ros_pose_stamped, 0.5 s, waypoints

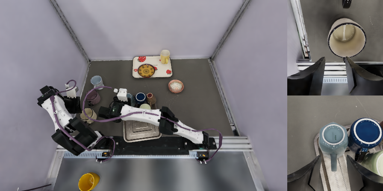R 242 161 133, 89 -14 -43, -15 -99 0, 49. L 174 462 149, 34 -1 -94, 0 -100 1, 39. Camera -108 18 852, 48 3 -88, 0 -100 -4
right_pose: {position: {x: 0.2415, y: 0.1612, z: 0.1326}, orientation: {x: 0.843, y: -0.063, z: 0.533, w: 0.040}}
right_gripper: {position: 0.0487}
left_pose: {position: {x: 0.1736, y: 0.4617, z: 0.1493}, orientation: {x: 0.985, y: 0.000, z: 0.174, w: 0.003}}
left_gripper: {position: 0.0392}

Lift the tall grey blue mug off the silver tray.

right_pose: {position: {x: 0.2430, y: 0.1604, z: 0.0558}, orientation: {x: 0.845, y: -0.052, z: 0.532, w: 0.034}}
right_gripper: {position: 0.0481}
left_pose: {position: {x: 0.1737, y: 0.4617, z: 0.1495}, orientation: {x: 0.985, y: 0.001, z: 0.175, w: 0.003}}
left_gripper: {position: 0.0396}
